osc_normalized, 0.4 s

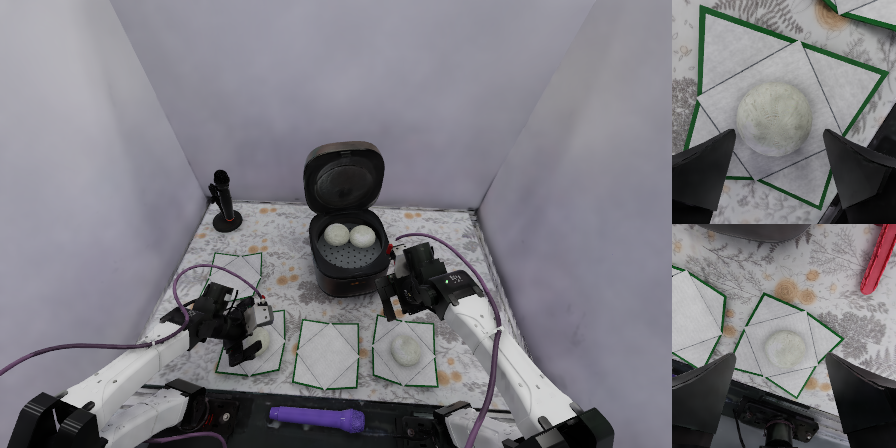R 257 -197 170, 42 20 -88, 41 -91 -1, 91. L 180 210 46, 22 -51 -83, -91 -41 1, 91. Camera -72 -45 850, 66 4 -75, 7 -100 1

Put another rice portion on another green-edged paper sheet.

[0.531, 0.412, 0.239, 0.139, -0.182, 0.297, -1.00, -0.008, 0.000, 0.414, -0.129, -0.119, 0.261, -0.99]
